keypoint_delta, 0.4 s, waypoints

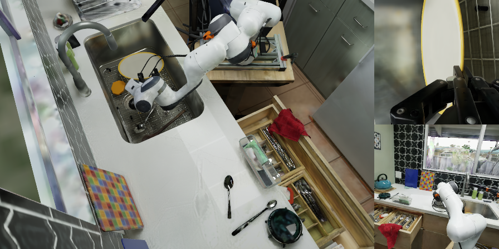R -248 1255 912, -15 53 83, 11 85 -52, 6. Camera 1382, 0 89 45, 100 0 0

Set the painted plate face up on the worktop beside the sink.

R494493492500479509497471519
